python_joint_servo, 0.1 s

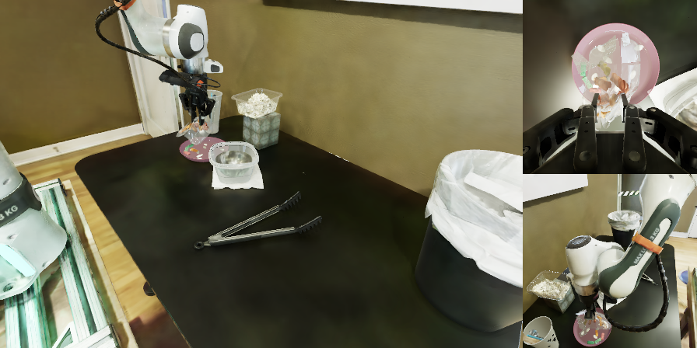R joints 20 31 10 -114 -7 145 10, 523 309 136, -2 3 -100, 40 -92 -3, 31. Camera 120 -488 500, 56 61 -56, 76 -65 6
arm.servo_j([0.355, 0.546, 0.168, -1.997, -0.118, 2.534, 0.169])
arm.gripper.move(0.031)

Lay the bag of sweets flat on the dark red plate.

arm.servo_j([0.391, 0.711, 0.121, -1.884, -0.167, 2.591, 0.197])
arm.gripper.move(0.000)
